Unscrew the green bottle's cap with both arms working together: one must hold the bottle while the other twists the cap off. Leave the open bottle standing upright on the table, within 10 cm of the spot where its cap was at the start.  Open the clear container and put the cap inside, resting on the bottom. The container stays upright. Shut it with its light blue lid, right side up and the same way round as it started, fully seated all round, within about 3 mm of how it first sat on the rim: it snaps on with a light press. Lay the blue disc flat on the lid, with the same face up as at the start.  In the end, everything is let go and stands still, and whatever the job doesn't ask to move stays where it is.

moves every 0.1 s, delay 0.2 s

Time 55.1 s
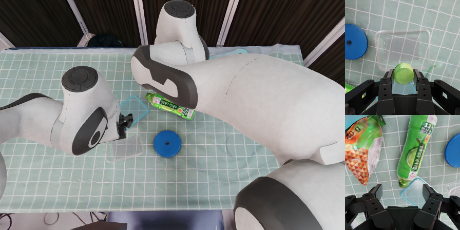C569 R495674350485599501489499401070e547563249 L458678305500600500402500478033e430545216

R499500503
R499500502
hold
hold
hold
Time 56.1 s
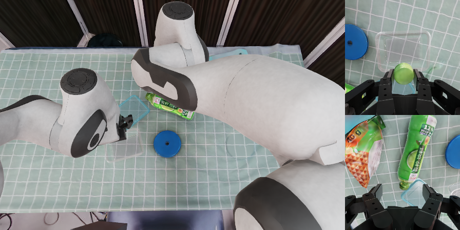C569 R496675350489599502485500401070e546564249 L458678304501600500403501477033e429544216

R517551479492517473506 L505548483
R512554489494512480506 L504552491
R509555498495509486500 L503555498
R506551506497505491500 L503553503498499501490
R504547509498503495500 L502550506
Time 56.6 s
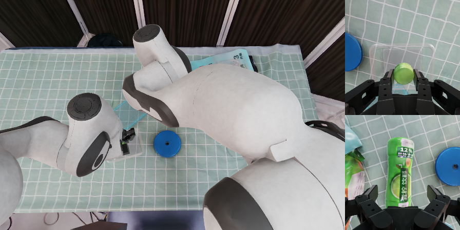C569 R503692339520598493466500406085e538568252 L460691296502600502404502473033e434545221

R501537511499502497500 L501542507498501502490
R498529511 L500533508498501502490
R498520511 L501524509
R497514511 L501517510
R497509510 L500512510
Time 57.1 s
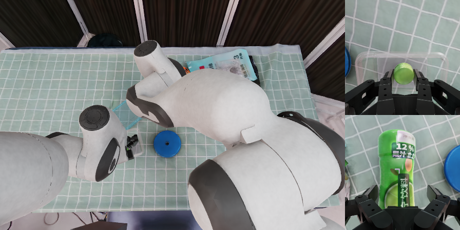C569 R505704338523597490463499407085e535575257 L460703295501600501404501473033e443548232

R497507510 L499510509
R498506509 L499509509
R498506509 L499509508
R498506509501500498493 L499509508
R498506509501500498493 L499509507
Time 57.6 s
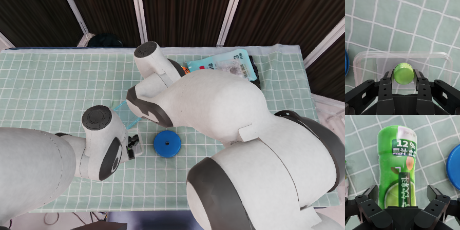C569 R505705339523597490463499407085e535576258 L460704296501600501404501473033e445549234

R498506508500500498494 L499508505
R498506505 L499506503
R500504503 L500503502
hold
R502498499 L500498500
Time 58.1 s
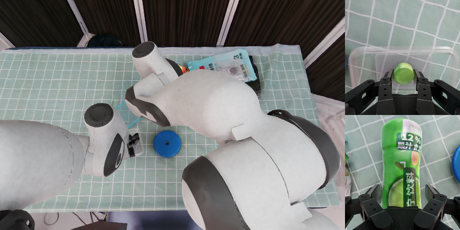C569 R504708341524597491463500407078e533578259 L460707298500600500404500474033e448551237

R502496498 L500498499
R501496498 L500498499
R501497498 L500498499
R500497497500500501472 L500498499
R500498497500500501472 L500498499
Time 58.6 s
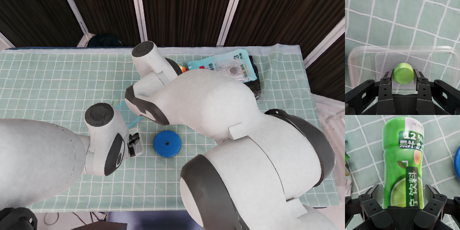C569 R504708342525596490463500407078e533579260 L460707298500600500404500474033e448551238

R500498497500500501473 L500498499
R500498497500500501488 L500498499
R500498498500500501493 L500498499
R500498498500500501493 L500498499
R500497498500500501493 L500498499
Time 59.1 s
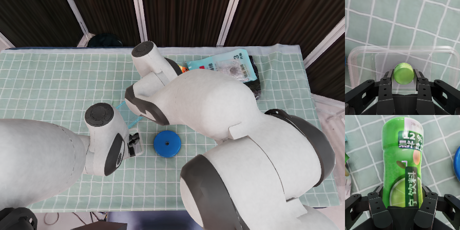C569 R504708341525596490463500407056e533579260 L460707298500600500404500474033e448551238

R500497498 L500498499
R500497498 L500498499
R500497499 L500498499
R500497500 L500498499
R499497501500500501466 L500498499
R499497501 L500498499
R498497501 L500498499
R498498501 L500498499
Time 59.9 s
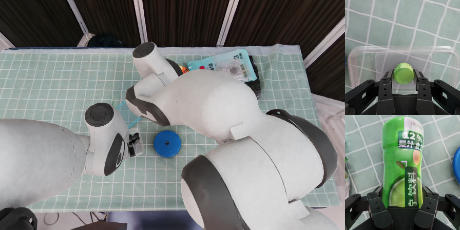C569 R505707341525596490463500407055e533578259 L460707298500600500404500474033e448551237

L500499498
L500499498
L499500498
hold
hold
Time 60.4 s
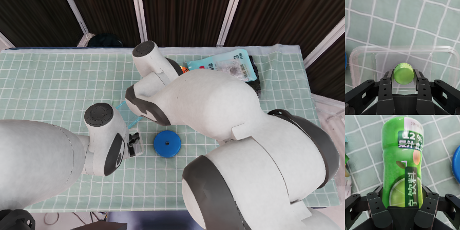C569 R504707341524597490463500407055e533578259 L460707298500600500404500473033e448551237

L500500500500500500514
L500500500500500500513
L500500500500500500513
L500500500500500500508
hold
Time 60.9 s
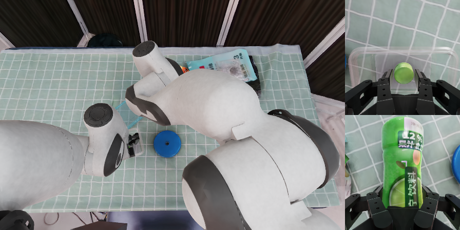C569 R504707341524597490463500407055e533578259 L460707298500600500404500473042e447551237

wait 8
L500496500
L500492500
L500481500
L500471499
L501462497
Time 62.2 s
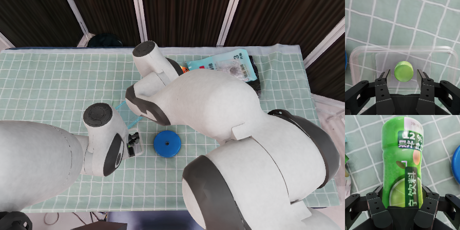C569 R504707341524597490463499407055e533578259 L460706298501600501404501473046e446550236

L503455496
L503457495
L503460495
L501471495
L498481496
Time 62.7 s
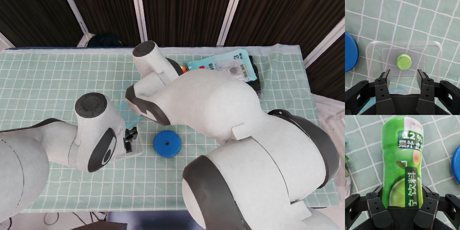C569 R504707341524597490463499407055e533578259 L460693299501600501403501474046e437546225

L496491496
L495498497499499503500
L495501498499499503500
L496501499499499503500
L496501500499499503500
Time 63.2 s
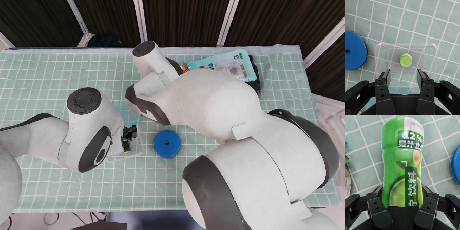C569 R504707341524597490463499407055e533578259 L461686298503600501403503474046e432545218

L496501500500499503500
L497501500
L498500501
hold
hold
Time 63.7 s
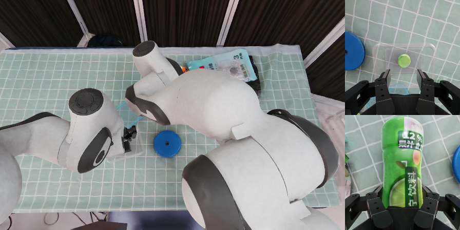C569 R504707341524597490463499407055e533578259 L460687297501600501404501474046e432545218

hold
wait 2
R500494500 L498496506499495500507
R500489500 L495492510499489499507
R500473499 L489485522498478498523
R500459499 L484480532497468496517
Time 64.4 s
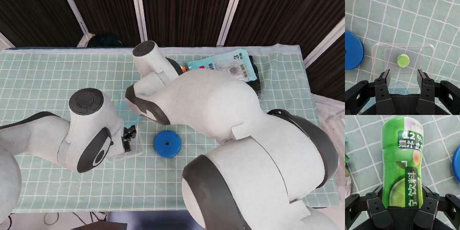C569 R504707341524597490463499407055e533578259 L460686298500600500404500471050e431545218

R502448497502499504490 L481485540497462495516
R505443494504499509490 L480493545496458494500
R512449490507498519490 L479504548496457494500
R520459484509497527490 L479515550495457495500
R528470480512496535490 L479524552494457496500
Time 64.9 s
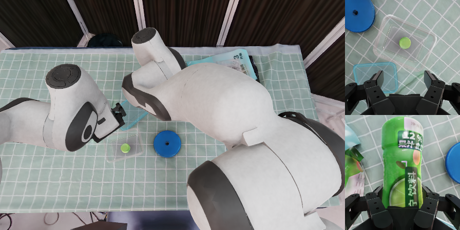C569 R503693344516598491464498407055e538572255 L451679310506600500428504430070e431545221

R535477476514497539490 L479530552494457496500
R535482475514497538490 L482537550494458497500
R530487477512499527490 L489532537495471498500
R525488479512499524490 L490536534496471498500
R514489484510500517490 L497528524497480498500
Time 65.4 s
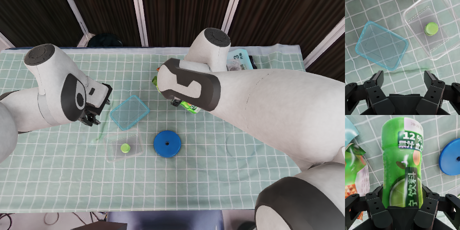C569 R511685341465594503471492405055e554560246 L442684325513599499473503404070e437548233

R514487485512499524490 L498525521498482498500
R520485485513499530490 L499522520499484498500
R526483483514497538490 L501518517500489498500
R534483481514497542490 L502515514500493499500
R535487484513498541490 L504512511501496499500
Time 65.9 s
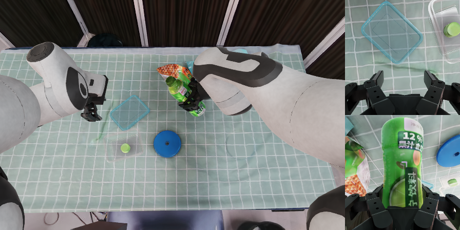C569 R514681338436576512475495403055e566558243 L439690330514599499493500400070e441552242

R530494487512498539490 L505511509501497499500
R516508490508498530490 L506510509
R504518494505498523490 L506510508
R495526498501499514490 L504510508
R491528500499499508490 L501509506
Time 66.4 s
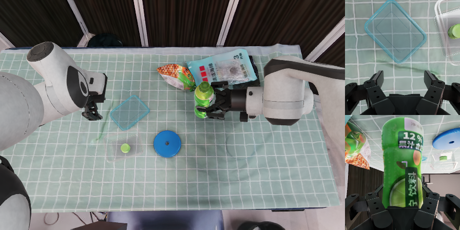C569 R528675333408535519481502402056e584563243 L439691331515599499497499400070e442553244

R491524499498500505490 L499506504
R493520498498500502490 L498502502
R495516496 L499498501
R496515496 L500496500
R496513495 L500496499
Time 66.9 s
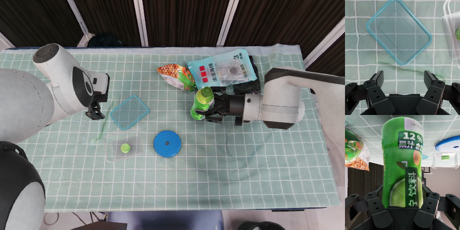C569 R527682334405525519481502402056e592572249 L440694333515599499499500400070e444555247

R496512495497499499490 L501497498
R495512495497499499490 L501497498
R495511495497499499490 L501497498
R495511494497499500490 L501497498
R496511494497500500490 L501497498
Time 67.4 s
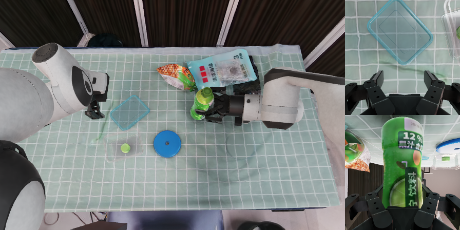C569 R528683334405525519481503402056e592573250 L440694333515599500498500400070e443555247

R496510494 L501497498
R497507495 L501497498
R499503497 L501497498
R499502497 L501498497
R499502497 L501499497
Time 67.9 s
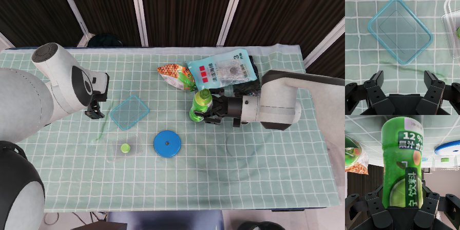C569 R527685334405525519481501402056e592574251 L440694334515599500498500400070e443555247

R499502497 L501500496
R499502497 L500500496
R499502497 L500500497
R499502497
R499502497
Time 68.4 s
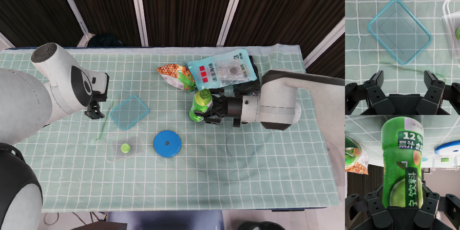C569 R527685334405525519481501402056e592574251 L440693333515599500498500400070e443554247

R499502497
R500502497
R500502497
R500503497
R500503498
R500504498
R500505498
R500505498
R500505498
R501504498
R501504498
R501504498
R501504498
R501504498
R501504499
R501504499
R501504499
R501504499
R501504499
R501504499
R501504499
R501504499
R501504499
R501504499
R501504499
R501504499
R501504499
R501504499500500499514
R501504499500499499508
R501504499500499499508
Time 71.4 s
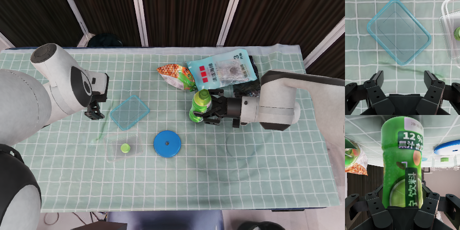C569 R526686333405525519481500402056e592574251 L440693333516599500498500400070e443554246

R502503499
R502499503
R502497504
R502497504
R502497504
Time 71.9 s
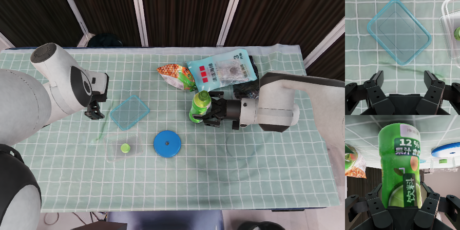C569 R526687332405526518481499402064e592574251 L440693333516599500498500400070e443554246

R502497504
R501497504
R501497503
R500498502
R500498501500500501521
R499498501500500501521
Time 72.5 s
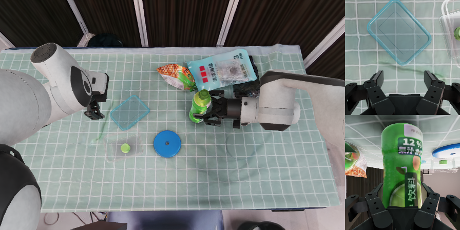C569 R527687333405527518481500402064e592574251 L440693333515599500498500400070e443554246

R500499501500500501520
R500499501500500501509
hold
hold
hold
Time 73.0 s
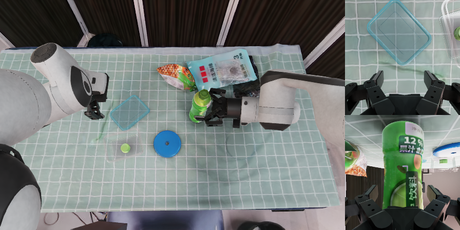C569 R526687333405526518482500402085e592574251 L440693333515599500498500400070e443554246

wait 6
R504498499
R508497498
R519492496
R528488494
R537483492
R541479490
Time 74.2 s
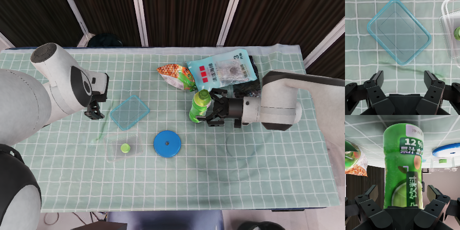C569 R530686333405525517482501402085e593574250 L440693333515599500498500400070e443554246

R537471490498501496500
R530464491498501494500
R515450492498500489500
R503440492497498485500
R488428491496498480491
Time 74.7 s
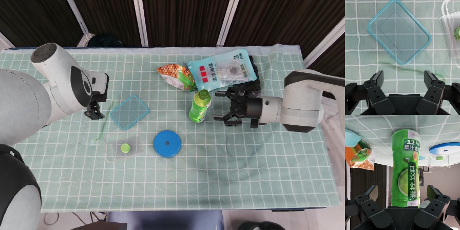C569 R543680332405524519481501402085e594570245 L440693333515599500498500400070e443554246

R477419490496497477491
R465421490496497474487
R459427490496498473500
R451444491496499473494
R447461494497500473500
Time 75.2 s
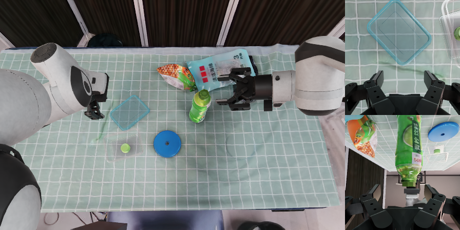C569 R539654334410543513486502401074e578555232 L440693333515599500498500400070e443554246

R439484498497500473500
R433499501498500474500
R429515505498500476500
R427524508498500477500
R434536510499500478500
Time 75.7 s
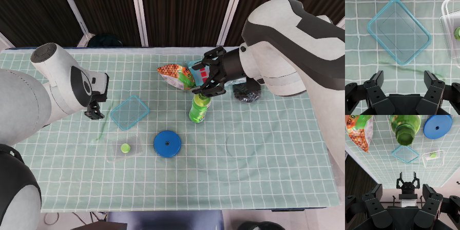C569 R517641334429570508491502400070e559547221 L440693333515599500498500400070e443554246

R439546513499499480500
R448560514498499482500
R455570515498499483500
R463578515498500483500
R469582514498500484500
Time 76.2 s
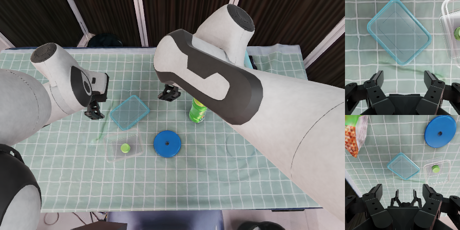C569 R493657335457590504496502400070e555552231 L440693333515599500498500400070e443554246

R473576513498500485500
R476567512499500487500
R479551512500500489500
R481538512501500491500
R485523511502501494500
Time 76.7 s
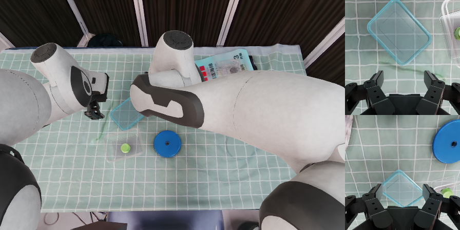C569 R486685336477597499499498400070e552563249 L440693333515599500498500400070e443554246

R488513509502501496500
R491503508502502498500
R494498506502502499500
R495495505
R495494503
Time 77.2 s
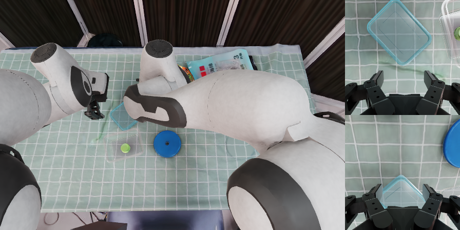C569 R482695337484599498500498400070e546570256 L440693333515599500498500400070e443554246

R494494503
R494495502
R495495502
R497496501
R499498500
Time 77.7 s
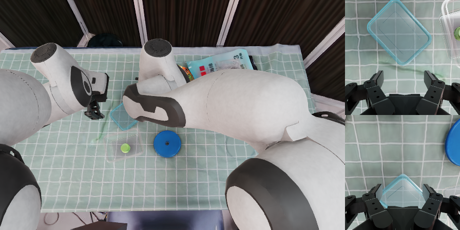C569 R482695338484599499499499400070e546570256 L440693333515599500498500400070e443554246

hold
R502499500
R502499500
R501498499
R500498499
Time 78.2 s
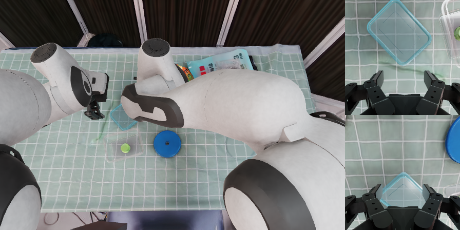C569 R481694339485599499498499400070e545570256 L440693333515599500498500400070e443554246

R500498499
R500498499
R500498499
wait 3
R500501498
R500501498
R500501498
hold
hold
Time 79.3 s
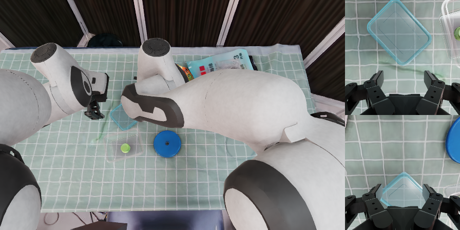C569 R481694339485599500498500400070e545570256 L440693333515599500498500400070e443554246

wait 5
R500504499 L501505500
R500509499 L501510500
R501521499500501500500 L502522501500501500500
R501532499500502500500 L502532502501502500500
R501538500 L502537504
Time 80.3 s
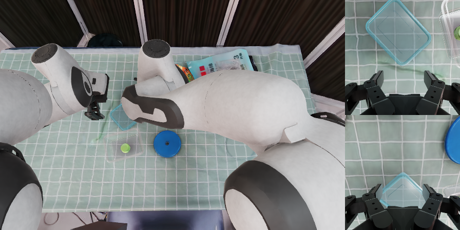C569 R481695338485599500498500400070e545570256 L440694332515599499498499400070e443555247

R499541502500503500500 L501538506502502499500
R497536504 L500531506502502499500
R497529505 L500522507503501498500
R496522506 L501513508503501498500
R495517508 L503508507504501497500
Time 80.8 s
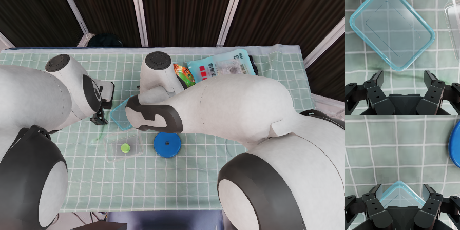C569 R482704336485599500496500400070e544573258 L441706331513599496496497400070e447560254

R494514509 L503505507504500497500
R493513509 L504504506504500497500
R494512509 L502503505504500498500
R495511510 L501502505504500498500
R496511510 L500501505504500498500
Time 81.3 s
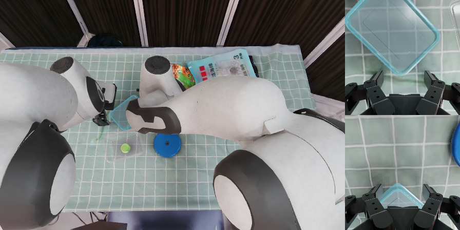C569 R481707335485599500496500400070e543574259 L442709332514599496496497400070e447562257

R496511511 L500501505503500498500
R496511511 L500501505503500498500
R496510509 L500501505503500498500
R497507506500500500492 L499501504503500498492
R498504503500500500492 L499500503502500499492
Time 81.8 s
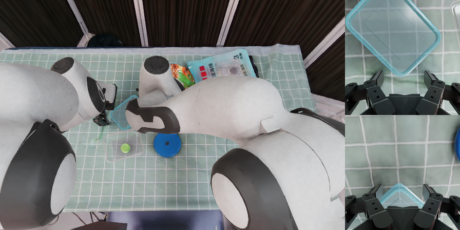C569 R481708337485599501496500400070e543575260 L442709332514599497496498400070e447562257

R499499501500500500485 L499500501501500499484
R500499500500500501492 L500499500500500500491
R501500499500500500489 L500499499500500500489
R501501498 L500500496
R501500498499500500493 L501499496499500500493
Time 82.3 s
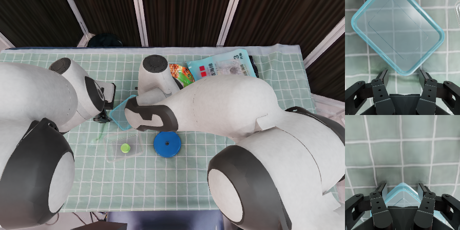C569 R480709338485599501495500400054e542577261 L442709334515599500496501400053e447562258

R502501498 L501499497
R502501498500500501493 L501499497499501500493
R502501498 L502499496
R502500497500500501494 L502499496499501501494
R501501497 L502499496
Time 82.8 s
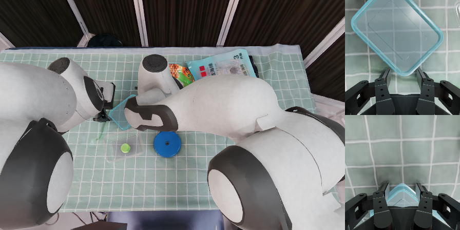C569 R480709339485599501495500400043e542577261 L441709334516599500496501400044e447562257

R501501497 L502499496
R499501496 L504500496
R499499496 L505499496
R499498496 L505498496
R499495496 L505495496
R498492496 L505492496
R498487496 L506486496
R497481496 L507481496
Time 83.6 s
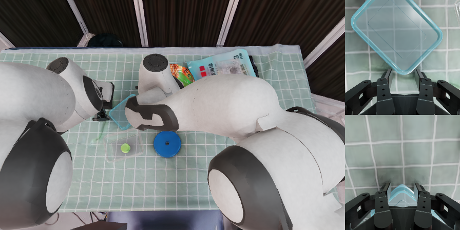C569 R480709339485599501495500400041e542577261 L441709334516599500496501400040e446562257

R497476496 L507475496
R496470495 L508470495
R496470494 L508471494
R496472492 L508473492
R495477490 L508478490498499498500
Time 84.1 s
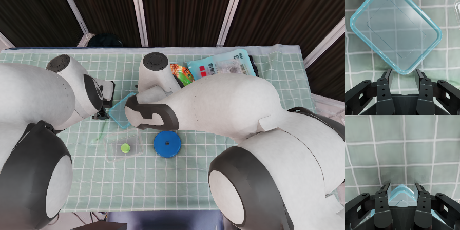C569 R480707340485599502495501400041e542576261 L441706335513599501494502400040e447561256

R495482489 L507483489498499498500
R495485488497499501500 L507486488498499498500
R495486488497499501500 L507487487498499499500
R495486489 L507487488
R495489491 L507486490
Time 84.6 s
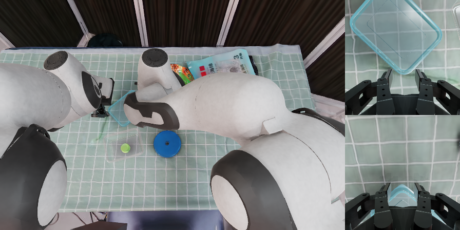C569 R480703340486599502495502400041e542574259 L441703335514599501494502400040e446559254

R496493492 L508486492
R497498494 L509488494
R496502496 L508492496
R495504498 L507496498
R495505499 L507499499
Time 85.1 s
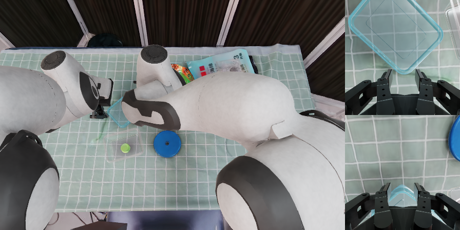C569 R480699338486599501495500400041e543572257 L441701333514599500495501400040e445558252

R494504500 L506499500
R494504500 L506499500
R494504500 L506499500
R494504500 L506499500
R494504500 L506499500
R494504500 L506499501
R494503501 L506499501
R494503501 L506499501
R494503501 L506499501
R494498500 L506494501
R494493500 L506489500
R494480498 L506475499
R495468496501500501500 L507464498499501499500
R495465484501504501500 L507461490499504498500
